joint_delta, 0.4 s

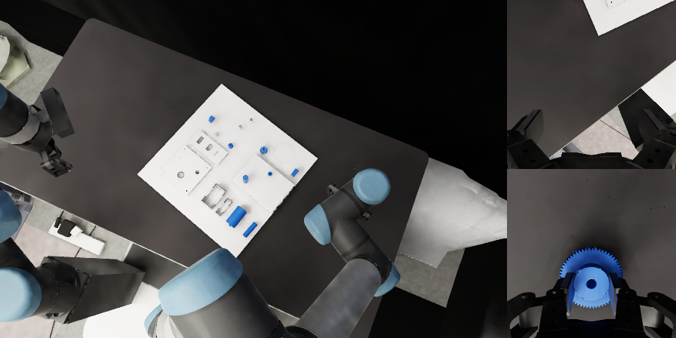R joints -211 -69 115 -136 -90 -14, 519 -401 43, 0 0 -100, -29 -96 0, 31. L joints -203 -116 115 -89 -90 18, 334 254 316, -1 1 -100, -66 -75 0, 85. Camera 269 -231 1130, 22 9 -97, 39 -92 0

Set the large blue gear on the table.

R501513503485500501470
